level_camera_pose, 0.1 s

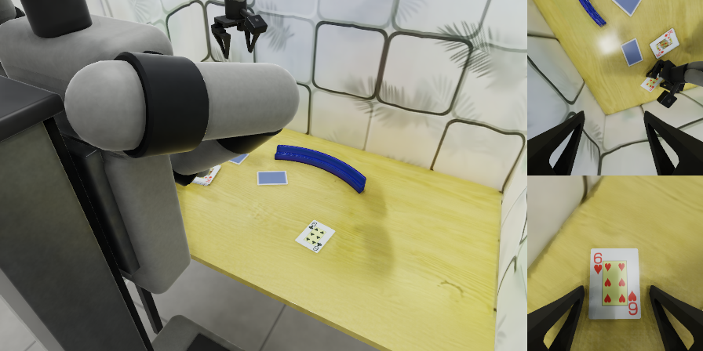R -245 630 916, -2 81 58, 100 -1 5, 79. L -71 341 968, 0 100 1, -80 1 -59, 75. Camera 644, 0 63 78, 100 0 0
R439657479498581558600499505079 L482585492500600501420501441075

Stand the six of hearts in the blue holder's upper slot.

R439658479497581559600500505078 L482585492500600500420500441076
